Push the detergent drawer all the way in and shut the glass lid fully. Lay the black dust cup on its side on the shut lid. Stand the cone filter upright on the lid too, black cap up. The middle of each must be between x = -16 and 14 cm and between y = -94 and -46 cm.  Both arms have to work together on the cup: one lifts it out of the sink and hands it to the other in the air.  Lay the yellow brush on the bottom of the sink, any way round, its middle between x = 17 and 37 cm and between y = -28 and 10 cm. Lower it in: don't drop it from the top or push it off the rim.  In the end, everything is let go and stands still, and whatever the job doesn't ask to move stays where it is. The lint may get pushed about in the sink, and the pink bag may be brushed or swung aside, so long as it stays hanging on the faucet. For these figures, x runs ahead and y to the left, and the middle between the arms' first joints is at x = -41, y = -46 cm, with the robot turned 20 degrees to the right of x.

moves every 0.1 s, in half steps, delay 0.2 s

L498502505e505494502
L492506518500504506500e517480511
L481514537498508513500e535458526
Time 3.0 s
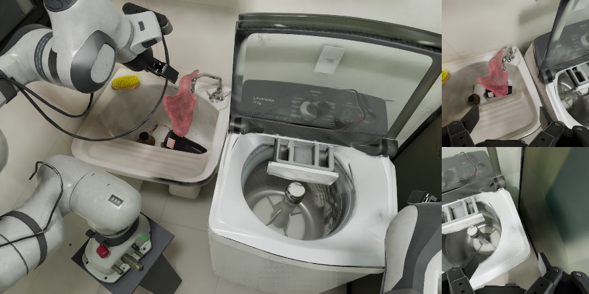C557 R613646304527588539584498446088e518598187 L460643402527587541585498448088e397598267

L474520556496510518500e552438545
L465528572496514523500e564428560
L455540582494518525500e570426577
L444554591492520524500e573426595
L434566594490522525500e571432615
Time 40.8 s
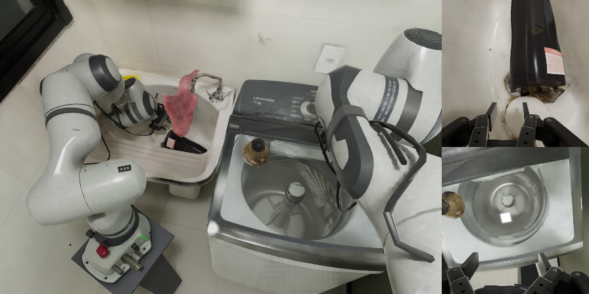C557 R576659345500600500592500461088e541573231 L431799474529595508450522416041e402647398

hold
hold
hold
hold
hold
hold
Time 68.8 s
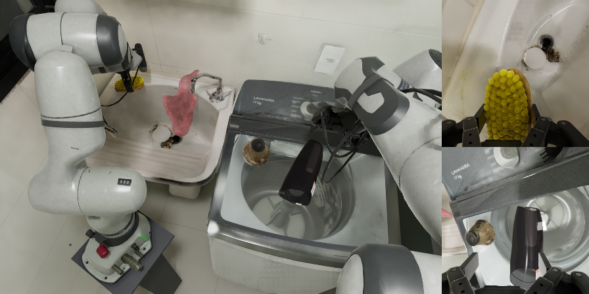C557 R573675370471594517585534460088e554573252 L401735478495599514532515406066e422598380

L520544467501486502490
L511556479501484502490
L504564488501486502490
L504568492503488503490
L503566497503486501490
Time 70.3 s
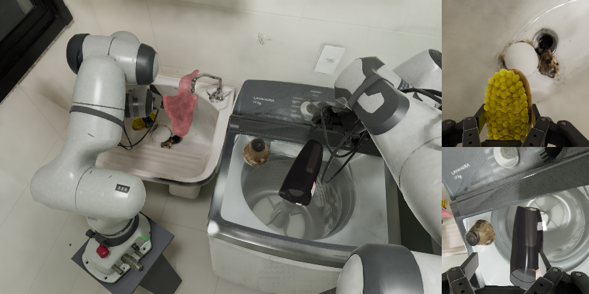C557 R573675370471594517585534460088e554573252 L407784466487598512560518422066e433627396

L496568501500496500490
L496568501503494501490
L496570501503494501490
L496572499
L497570503500498500490
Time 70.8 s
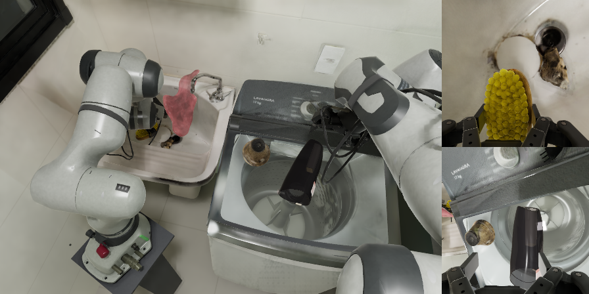C557 R573675370471594517585534460088e554573252 L406802464486598512564518426066e432643400

L498570505
L498560505
L499548504
L499522504
L498506505
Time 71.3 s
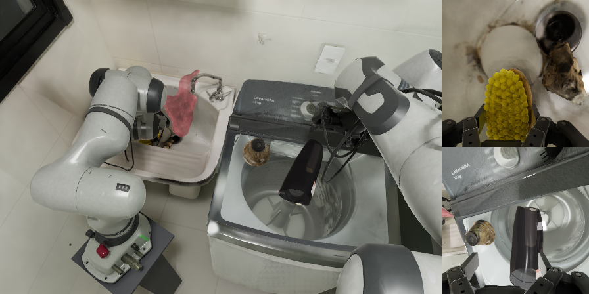C557 R573675370471594517585534460088e554573252 L406818464486598511565518426066e432658401

L499500503500498500517
L498500501500500500517
L500500500500500500517
L500500500500500500510
hold
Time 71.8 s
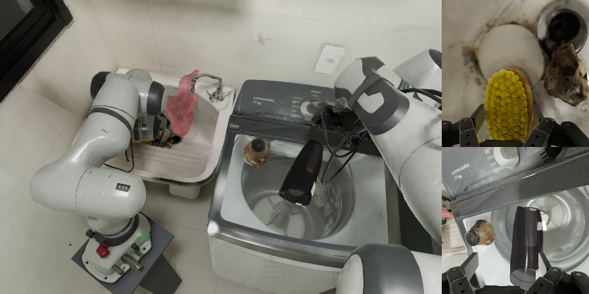C557 R573675370471594517585534460088e554573252 L406819465486598512565518426082e432660401

hold
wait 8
L500474500
L500448500
L499412498
L500400494
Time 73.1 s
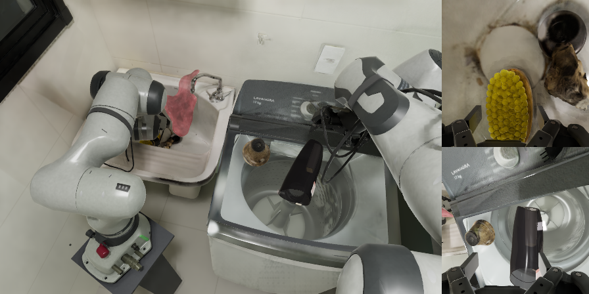C557 R573675370470594517585534460088e554573252 L406814465486598512566518427082e432655400

L498396490
L500396487
L498398488
L498398488
L499398485
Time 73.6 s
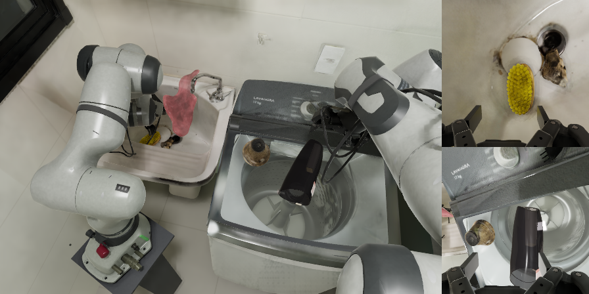C557 R573675370470594517585534460088e554573252 L406787465487598512566518427082e433631397

L498398482
L496398478
L494400479
L496400476
L495400474
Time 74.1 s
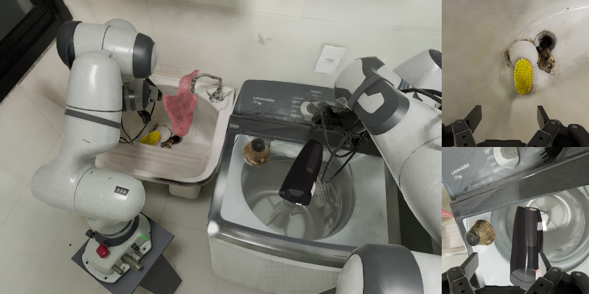C557 R573675370470594517585534460088e554573252 L405761462487598512566518427082e435608386

L494400472
L494400472
L496444482
L499486492
L497514499
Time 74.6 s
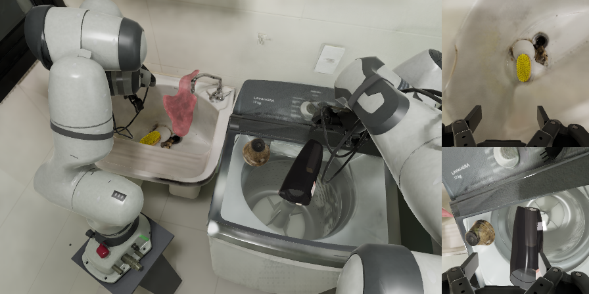C557 R573675370470594517585534460088e554573252 L405736456487598512566517427082e435592373

L499506503
L499496503
hold
hold
hold
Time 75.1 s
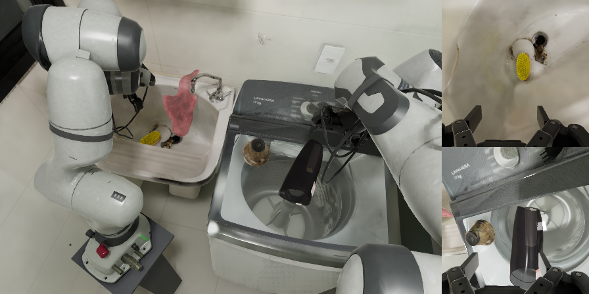C557 R573675370470594517585534460088e554573252 L404738456486598512566518427082e435591371

hold
hold
hold
hold
hold
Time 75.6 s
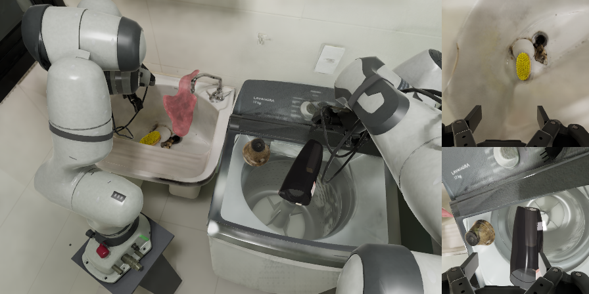C557 R573675370470594517585534460088e554573252 L404738456486598512566518427082e435591371

hold
hold
hold
hold
hold
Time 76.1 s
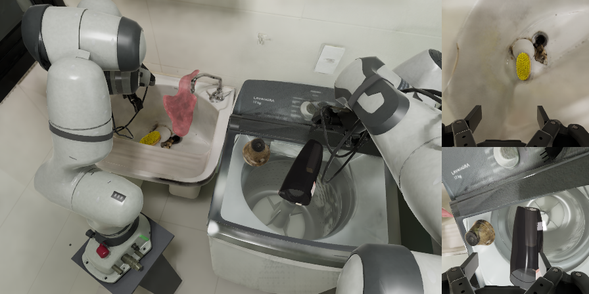C557 R573675370470594517585534460088e554573252 L404738456486598512566518427082e435591371

hold
hold
hold
hold
hold
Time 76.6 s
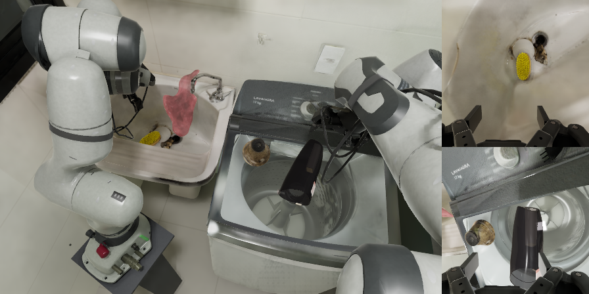C557 R573675370470594517585534460088e554573252 L404738456486598512566518427082e435591371

done
